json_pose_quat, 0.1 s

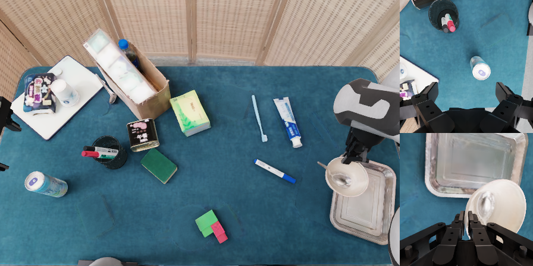R 380 -438 115, -33 2 -94, -93 17 33, 5. L 311 428 290, -3 1 -100, -100 -1 3, 85. Camera 152 -12 847, 36 2 -93, 5 -100 0
{"right": {"position": [0.380, -0.438, 0.115], "rotation": [0.121, 0.635, -0.755, -0.115], "gripper": 0.005}, "left": {"position": [0.311, 0.428, 0.290], "rotation": [0.006, 0.712, -0.702, -0.013], "gripper": 0.085}}

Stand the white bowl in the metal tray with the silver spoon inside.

{"right": {"position": [0.386, -0.474, 0.117], "rotation": [0.106, 0.602, -0.779, -0.140], "gripper": 0.000}}
